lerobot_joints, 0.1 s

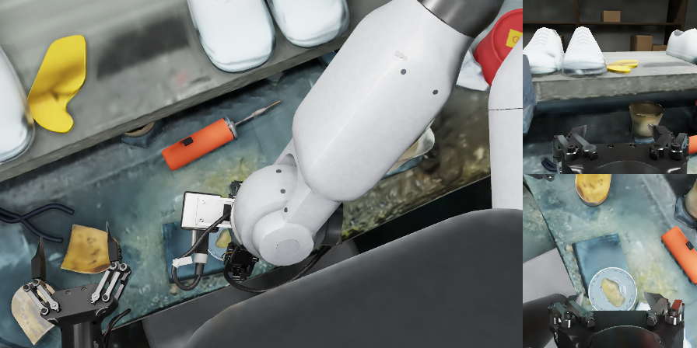R joints -134 -73 76 134 127 -21 42, 225 0 91, 10 18 -98, 91 -42 2, 87. L joints 128 -69 -29 -136 -12 -8 -5, 293 194 157, 95 -16 -27, -16 -99 3, 88. Camera 118 -4 1024, 18 -7 -98, -36 -93 0
{"right_j1.pos": -134.2, "right_j2.pos": -72.7, "right_j3.pos": 75.9, "right_j4.pos": 134.2, "right_j5.pos": 127.4, "right_j6.pos": -20.5, "right_j7.pos": 41.7, "right_grip.pos": 99, "left_j1.pos": 127.7, "left_j2.pos": -68.6, "left_j3.pos": -29.4, "left_j4.pos": -135.5, "left_j5.pos": -12.5, "left_j6.pos": -7.7, "left_j7.pos": -5.5, "left_grip.pos": 100}

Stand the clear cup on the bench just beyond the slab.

{"right_j1.pos": -136.6, "right_j2.pos": -73.0, "right_j3.pos": 75.5, "right_j4.pos": 132.8, "right_j5.pos": 126.1, "right_j6.pos": -20.5, "right_j7.pos": 42.3, "right_grip.pos": 100, "left_j1.pos": 127.7, "left_j2.pos": -68.6, "left_j3.pos": -29.4, "left_j4.pos": -135.5, "left_j5.pos": -12.5, "left_j6.pos": -7.7, "left_j7.pos": -5.5, "left_grip.pos": 100}
